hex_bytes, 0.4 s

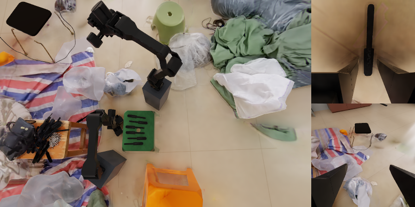R -287 698 538, -67 60 43, 53 -2 85, 86. L -333 1369 117, -1 100 -4, 61 -3 -79, 35. Camera 990, 0 97 22, 100 0 0

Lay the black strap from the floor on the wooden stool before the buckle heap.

8008008008008008000008057FC7FA8098048039B3
